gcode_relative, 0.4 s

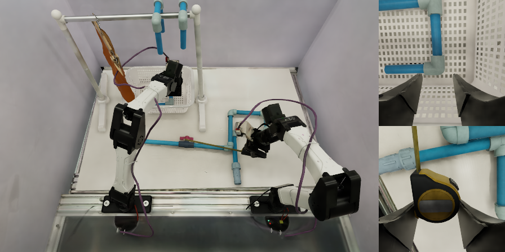R 206 -219 114, 8 43 -90, 98 -22 -2, 54. L 509 140 114, 65 5 -76, 2 -100 -5, 44. Camera -164 49 967, 49 0 -87, 0 -100 0

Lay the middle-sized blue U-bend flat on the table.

T1 G91 G1 X0.0 Y0.0 Z0.0 A0.0 B0.0 C0.0 S29.9
T2 G91 G1 X-65.0 Y-17.8 Z66.5 A0.8 B-9.3 C-4.8 S43.8
